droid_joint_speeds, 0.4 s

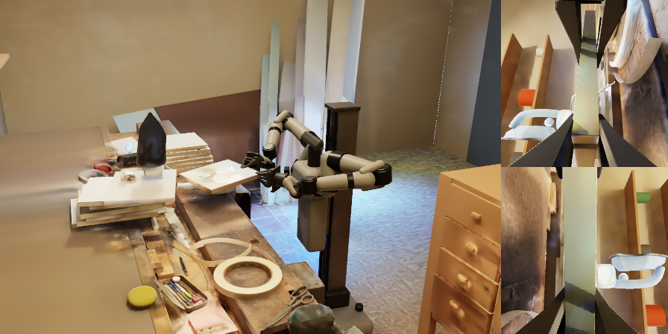R joints -112 72 -97 -147 12 20 18, 373 28 176, 74 68 -2, 3 0 100, 19. L joints -104 114 -97 -143 -7 -27 8, 331 117 177, 68 -74 -1, -2 0 -100, 19. Torso joints 323. Base. Camera 867 1956 913, -25 -91 -34, -96 26 0

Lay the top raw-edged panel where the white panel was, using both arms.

[0.57, -0.36, 0.26, -0.03, -0.34, 0.21, 0.01, 1.00, -0.35, 0.24, -0.51, 0.13, -0.21, -0.03, -0.03, 1.00, 0.000, 0.000, 0.000, 0.000]
